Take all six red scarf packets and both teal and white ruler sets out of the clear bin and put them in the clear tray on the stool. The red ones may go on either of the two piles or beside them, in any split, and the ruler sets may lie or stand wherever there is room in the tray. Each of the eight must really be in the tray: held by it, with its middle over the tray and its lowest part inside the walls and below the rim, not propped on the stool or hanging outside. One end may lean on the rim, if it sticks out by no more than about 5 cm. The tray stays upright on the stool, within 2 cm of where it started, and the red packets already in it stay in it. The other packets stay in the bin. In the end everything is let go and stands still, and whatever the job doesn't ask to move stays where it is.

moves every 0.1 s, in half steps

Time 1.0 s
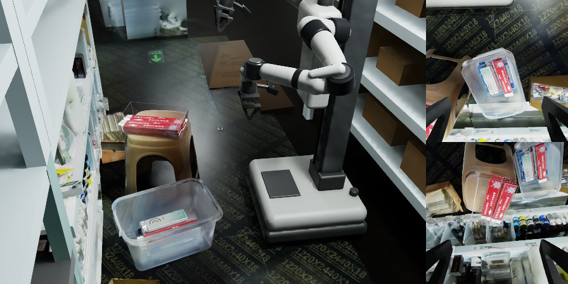C534 R503655689471595494509496400089e569619760 L531709607500600504510504401090e595645551

B504497501
B509495502
B513493502
B516491502
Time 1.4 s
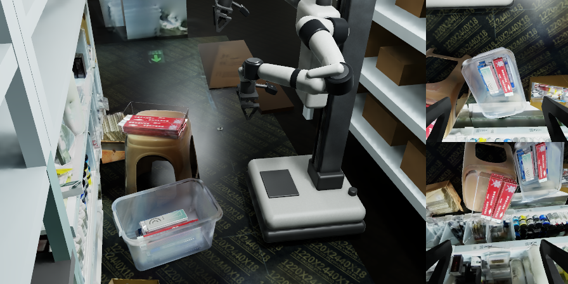C534 R501655690471595493509496400090e567619760 L530709607500600504510504401090e594645551

B516491502
B516491503
B516491503
B517491503
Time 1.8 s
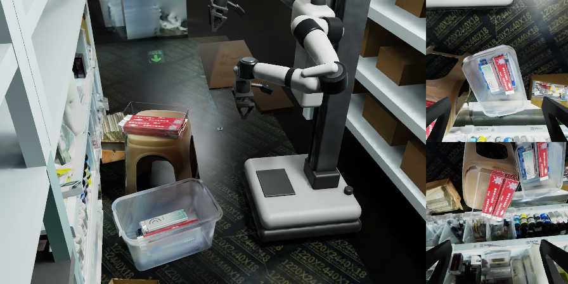C534 R497655691471595493510496401090e562619762 L525709608500600504511504401090e590645553

B517490502
B517490502
B517490502
B516490502
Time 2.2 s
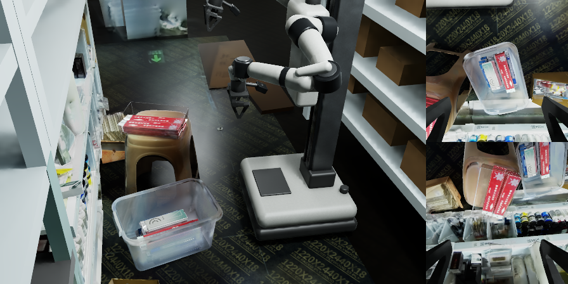C534 R492655692471595493510496401090e556619764 L521709610500600504511504401090e586645555

B516491503
B516491503
B516491503
B517491502
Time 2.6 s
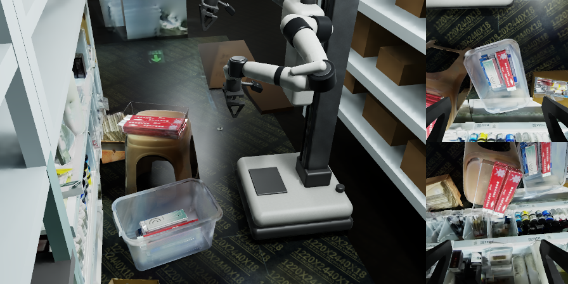C534 R487655693471595493511496401090e551619765 L517709611500600504512504401090e582645556

B517490502
B517490502
B517490502
B516491502
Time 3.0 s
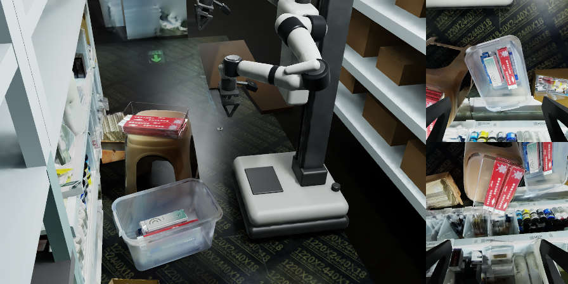C534 R482655694471595493511496401090e546619767 L512709613500600504512504401090e578645558

B516491502
B516491503
B516491503
B517490503
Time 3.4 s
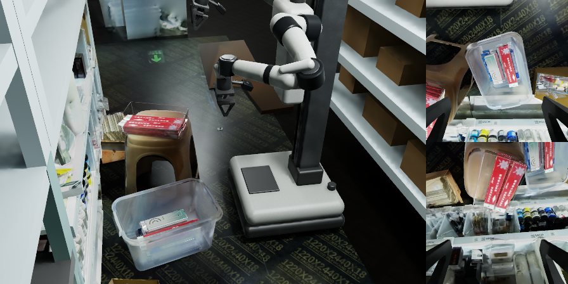C534 R478655695471595493511496401090e541619768 L508709614500600504513504401090e574645560

B517490502
B517490502
B517490502
B516491502
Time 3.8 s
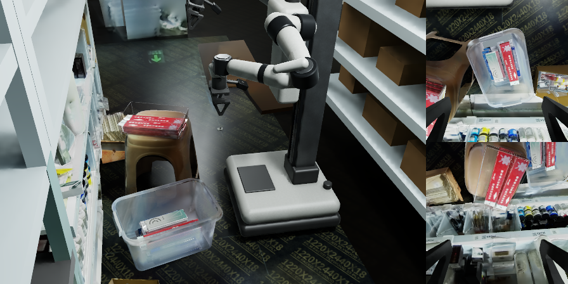C534 R473655697471595493512496401090e536619769 L504709615500600504513504401090e570645561

B516491502
B516491503
B516491503
B517490502
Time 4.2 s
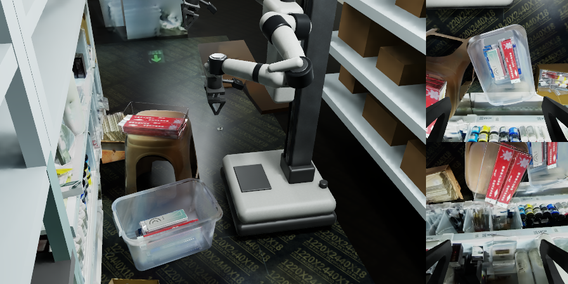C534 R468655698471595492512496401090e531619771 L499709616500600504514504401090e565645563

B517490502
B517490502
B517490503
B516491503
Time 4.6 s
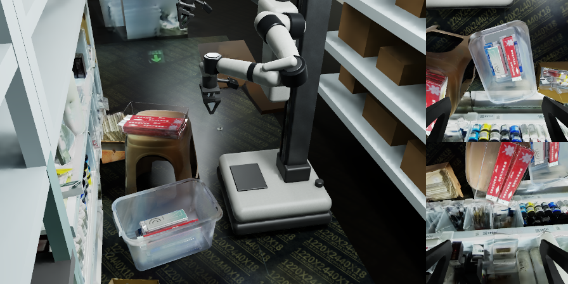C534 R463655699471595492513496401090e526619772 L495709618500600504514504401090e561645564

B516491502
B516491502
B516491502
B517490503
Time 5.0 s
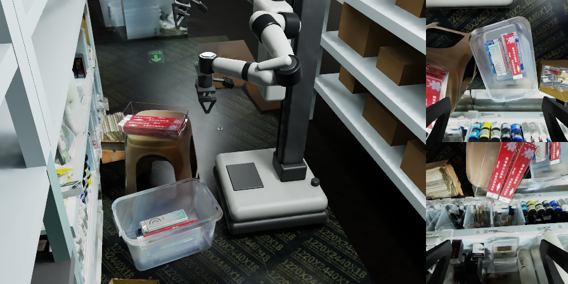C534 R459655700471595492513496401090e521619774 L491709619500600504515504401090e557645566

B517490503
B517490503
B517490502
B516491502
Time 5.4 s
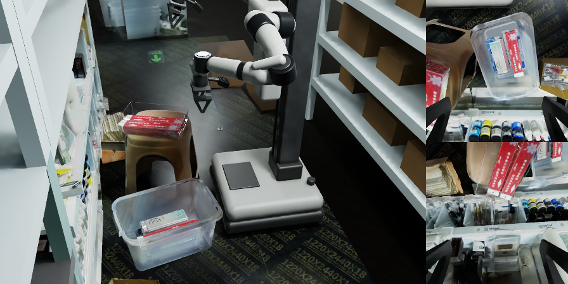C534 R454655701471595492514496401090e516619775 L486709620500600504515504401090e553645567

B516491502
B516491502
B512493502
B508495501
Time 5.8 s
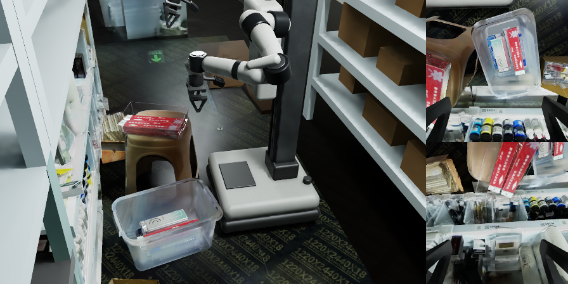C534 R449655702471595492514496401090e511619776 L482709621500600504516504401090e549645569

hold
hold
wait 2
R512502537499510494500 L485526483500496502500
R522504571498518487500 L470552466497492506500
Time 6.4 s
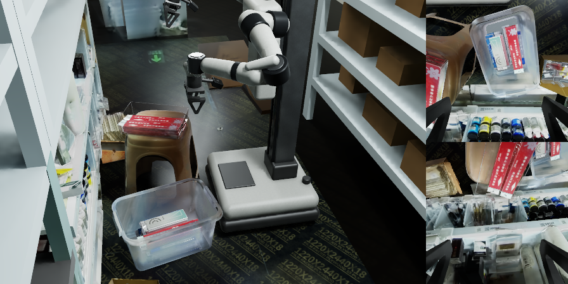C534 R450655705474596490511493401090e515613776 L479712619499600502518502402090e548648570

R531510611504528480500 L456578451497488508500
R538512627504530476500 L450584452499488508500e491560519
R534506634504534478500 L446590449501484508500e487564524
R530496627503532484500 L448588452501486508500
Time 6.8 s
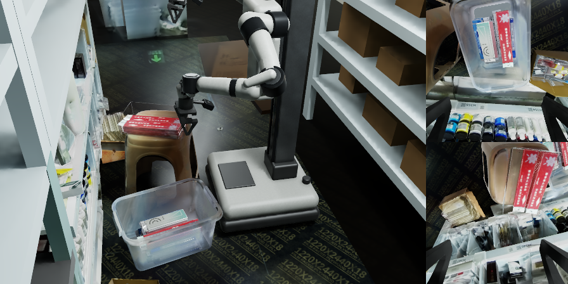C534 R458659729489599494489492401090e532588769 L469730607493600498528500404090e547660574

R532500626501532482500 L444588451498486510495
R534502624499530482500 L448590452498486510495
R535502622499530482500 L449586456500488510500
R535504622500530480500 L449582456501488508500
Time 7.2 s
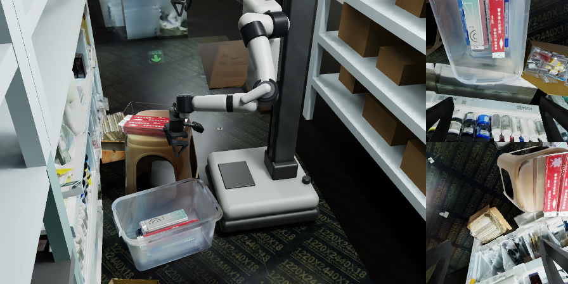C534 R465659754501600494468495406090e537583765 L459748595487599494537499407084e543674581

R535506618498532479500 L459562470501490506500
R538510613496532479500 L468542484501494506500
R531508587499524484500 L473508493501498506500
R521506563500516488500 L485496495
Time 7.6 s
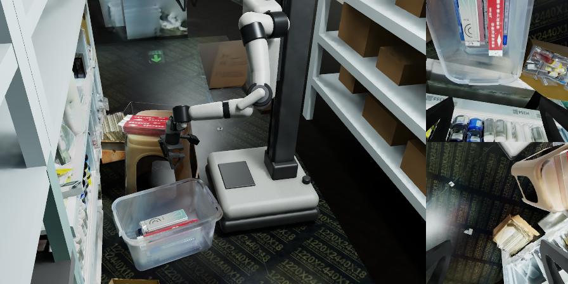C534 R470660774512599491450498414090e534583764 L455757592485599494541500409084e539679587

R511502528497506491500 L491492496
R504502513 L492494497
L494494499
L494494501
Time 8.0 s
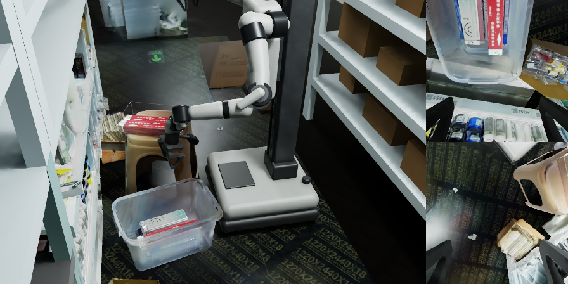C534 R472661777515598490448499415090e532583765 L454757591485599494541500409084e539679587

L494494499
L496496499
hold
hold
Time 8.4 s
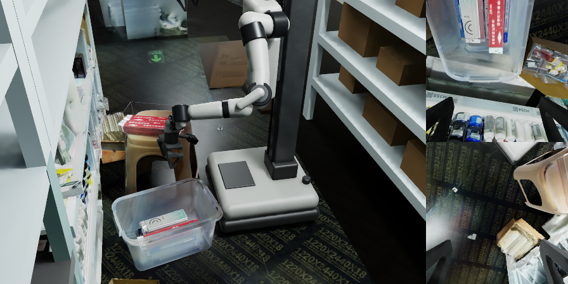C534 R472661776515598490448499415090e532584765 L453756591484599494541501409084e539679587

hold
R502512500e504512499 L500514500e500514500
R500528500e504526499 L500528500e500528500
R500538500e503538496 L504538503e503538496
R500544500e503546496 L504544501e503546494
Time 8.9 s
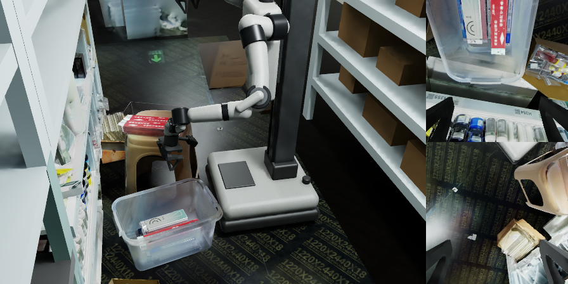C534 R472665777515598490448499415090e532587765 L453760592483598495541502409084e538683587

R500546500e503546496 L505548497e503546496
R500544500e503546496 L504546499e503546494
R500546498e503550494 L504546501e503548492
R500546498e503548496 L504548499e503548494
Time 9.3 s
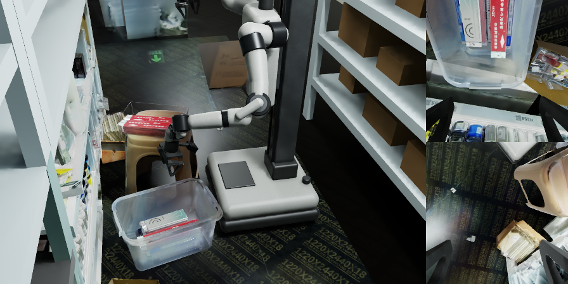C534 R472671776515598490448499415090e532593765 L453766592484599495541503409084e538689587

R500546502e502546498 L505548497e500546498
R500544502e503546496 L504546501e501546496
R500546500e503548496 L502546500e501548494
R500546500e503548496 L504548499e501548496
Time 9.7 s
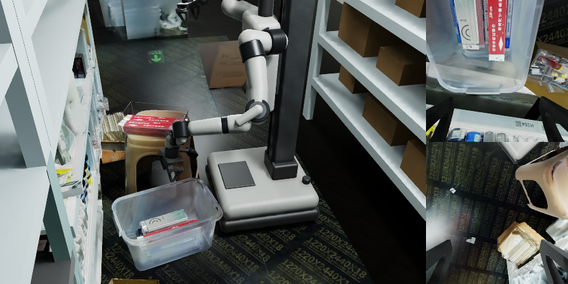C534 R472678776515598490448499414090e532600765 L453773591484598494541501409084e538696587

R500544502e503546496 L504546501e503546494
R498546500e503550494 L504546503e503550494
R498546498e503548496 L505548497e503548496
R500546502e502546498 L505548497e500546498
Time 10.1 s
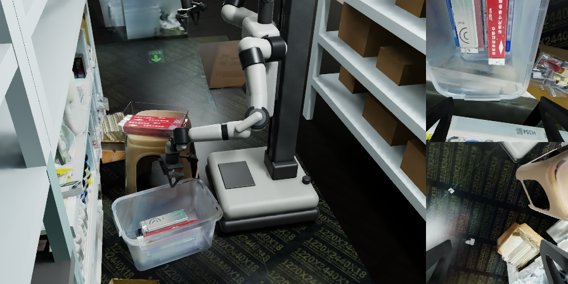C534 R472686777515598490448500414090e532608765 L453781591484598494541501409084e538703587

R502542502e503546496 L504546501e503546496
R500544500e503548494 L504548501e503548494
R500546500e503548496 L504548499e503548496
R500544502e503546496 L504544501e503546494
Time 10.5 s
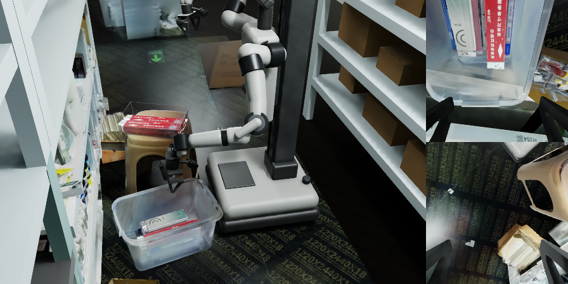C534 R472693777515598491448500414090e532614765 L453788592483598494541502409084e538710587

R500546500e503550494 L504546501e503548492
R500546498e503548496 L505548497e503548494
R498544500e502546498 L505550495e500546498
R500542502e503546496 L504546501e501546496
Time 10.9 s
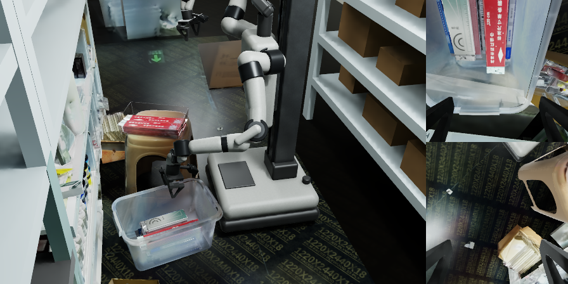C534 R472699777515598491448500414090e532620765 L453794591484598494541501409084e538716587

R500546500e503550496 L504546501e503548494
R500546500e503548496 L504548499e503548496
R498544500e502544498 L505548497e500546498
R498542502e503546496 L504546501e501544496
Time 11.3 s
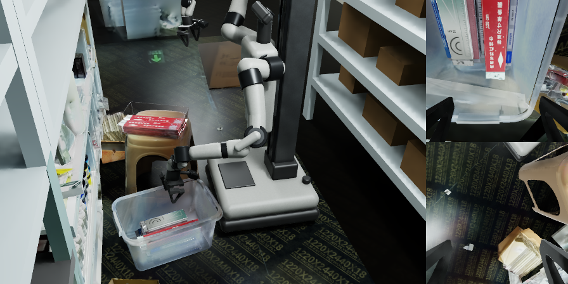C534 R472706777515598491448500414090e532627765 L453801591484598494541501409084e538723587

R500546500e503550496 L504546501e501548494
R500546500e503548496 L505548497e503548496
R500544502e503544496 L505548497e500546498
R500542502e503546496 L504546501e501546496
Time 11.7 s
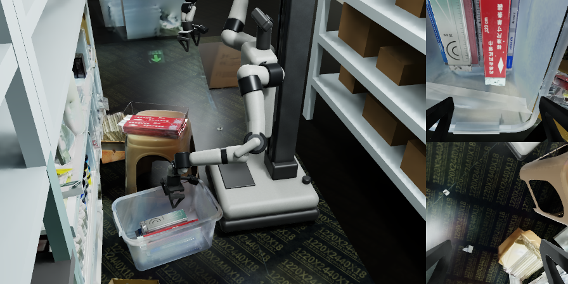C534 R472713777515598491448500414090e532634765 L453808591484598494541501409084e538730587

R498544500e503550496 L504546501e503548494
R500546498e503548496 L504548499e503548496
R500544502e503546494 L504544501e503546494
R500546502e503550494 L502546500e501548492
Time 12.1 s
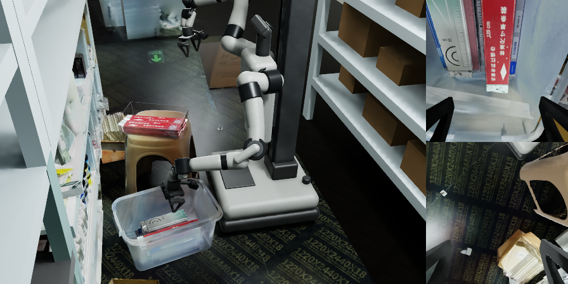C534 R472721776515598490448499414090e532643765 L453816592483598495541502409084e538738587

R500546500e503548496 L504548499e503548494
R500546500e503546496 L505550497e503546496
R499544504e503546496 L504546501e503546496
R500546500e503550496 L504548501e503548494
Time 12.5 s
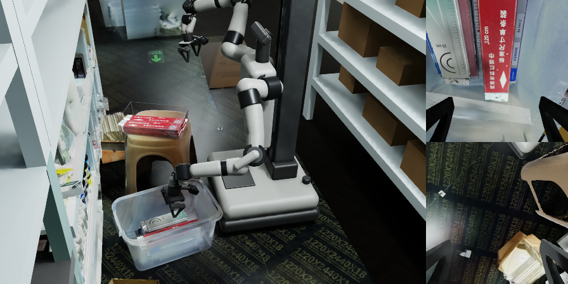C534 R472728776515598490448499414090e532650765 L453823592483599495541502409084e538745587

R500546498e503548496 L504548499e503548496
R500544500e503544496 L507548497e502546498
R500542502e503544496 L504546501e503546496
R498544500e503550496 L502546500e501548494
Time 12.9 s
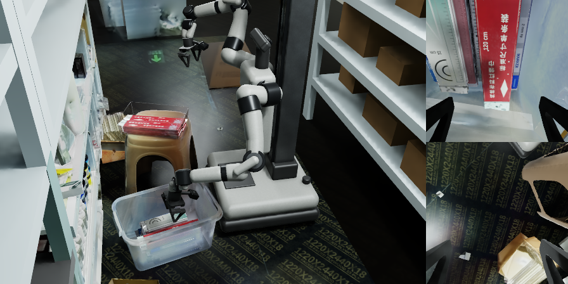C534 R472735777515598490448500414090e532657765 L453830592483598495541502409084e538752587

R498546500e503548496 L504548499e503548496
R500544500e503546496 L506546501e503546494
R502546502e503550494 L504546501e503548492
R500546500e503548496 L505548495e503548494
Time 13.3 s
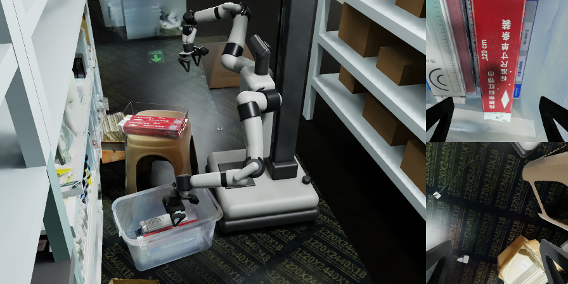C534 R472742776515598490448499414090e532664765 L453837592483598495541502409084e538760587

R498544500e502546498 L505550495e503546496
R498542502e503546496 L504546501e503546496
R500546500e503550494 L504546503e503548494
R500534500e503536496 L504536499e503536496
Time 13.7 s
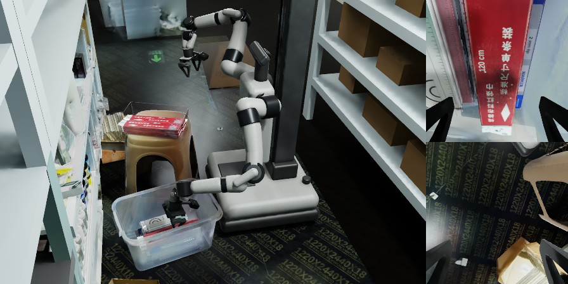C534 R472749776515598490448499414090e532670765 L453844592483599495541503409084e538766587

R500520502e502520498 L505524497e502522498
R498510500e502510498 L505514497e500512498
R498508500e502508498 L504512499e500508498
R500508502e502510498 L504512499e501510496
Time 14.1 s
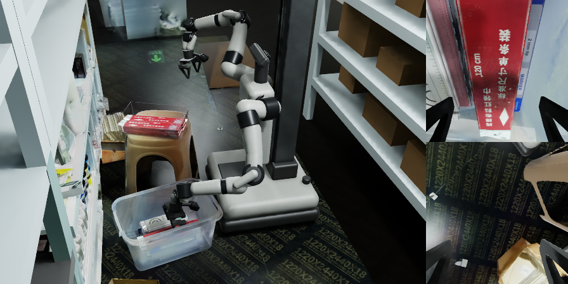C534 R472750776515598490448499414090e532672765 L453845591484598494541501409084e538768587

R500508502e503510496 L502512498e501510496
R500510502e503512496 L502510500e503512496
R500510502e503514496 L504510501e503512494
R500510502e503514494 L504510503e503514492
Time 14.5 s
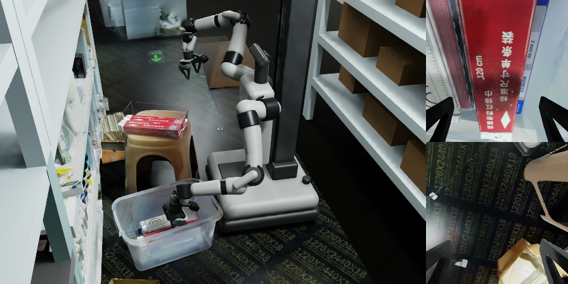C534 R472751776515598490448499414090e532673765 L453846592483599495541503409084e538769587

R500512500e503514496 L505514497e503514496
R500508502e502510498 L505512497e500510498
R500508502e502508498 L505512497e502508498
R500508502e503510496 L505512497e501510496
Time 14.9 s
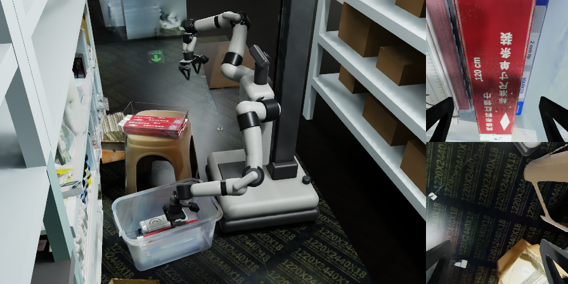C534 R472752776515598490448500414090e532674765 L453847591484598494541502409084e538770587

R500510502e503510496 L504512499e503510496
R500510502e503512496 L504512501e503512494
R500510502e503514496 L504512501e503512494
R500508500e503512494 L504508501e503512492
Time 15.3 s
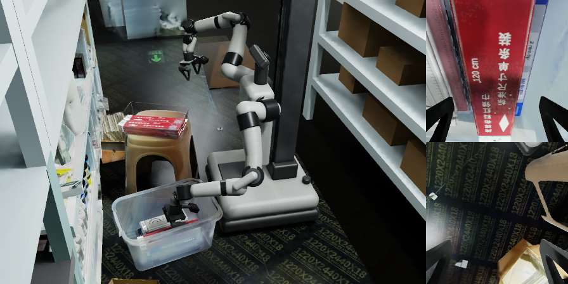C534 R472753777515598491448500414090e532675765 L453848591483598494541501409084e538770588

R500506502e503510492 L502506500e503510492
R500504500e503510492 L502506500e503510492
R500504500e503510492 L504506501e504510491
R500504502e503510492 L504506501e504508491
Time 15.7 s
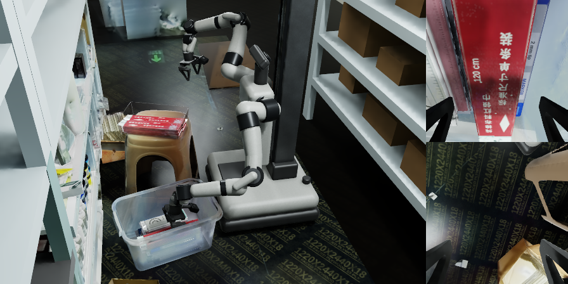C534 R472753777515598491448500414090e532675765 L453848591483598494541501409084e538771588

R500504500e501510492 L504504501e504508491
Re501510492 L502504500e504508491
L503506496
L502506498
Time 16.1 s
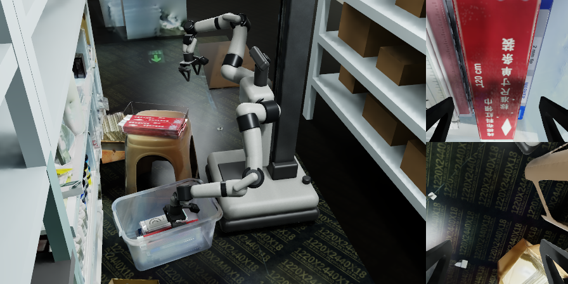C534 R472754777515598491448500415090e532676765 L453849592484599495540502408084e538772587

hold
hold
hold
hold
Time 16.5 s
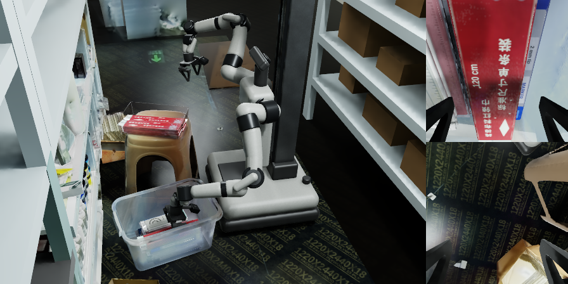C534 R472754776515598490448499414090e532676765 L453849591484599494540501409084e538772587

hold
hold
hold
L498504500
L496508499
